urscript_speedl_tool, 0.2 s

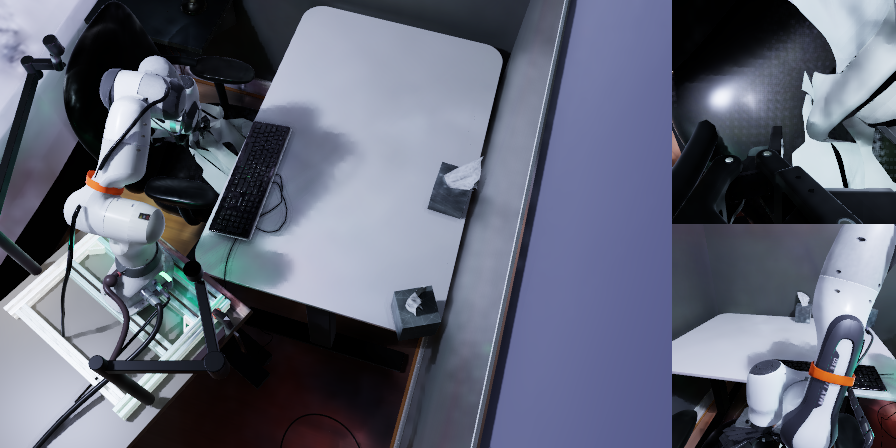R -534 1830 1293, -13 99 4, 81 8 58, 64. Camera 1710, 0 89 46, 100 0 0

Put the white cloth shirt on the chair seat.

speedl(in_tool([0.009, -0.008, -0.146, 0.02, 0.01, -0.01]), a=5)
rq_move(14)
